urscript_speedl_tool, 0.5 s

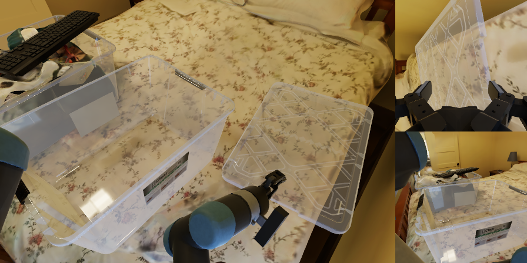R 207 604 267, 65 57 49, -39 81 -44, 85. Camera 718, 0 79 62, 100 0 0

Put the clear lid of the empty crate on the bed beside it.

halt
